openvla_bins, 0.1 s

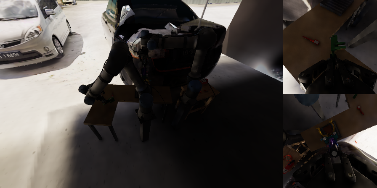R 34 -327 1122, 1 70 72, -90 -31 32, 33. L -381 80 1130, 41 41 81, 59 56 -58, 9. Camera 1448, 0 -70 -71

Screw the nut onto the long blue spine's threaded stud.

128 128 128 128 118 118 0 128 128 128 128 128 128 1
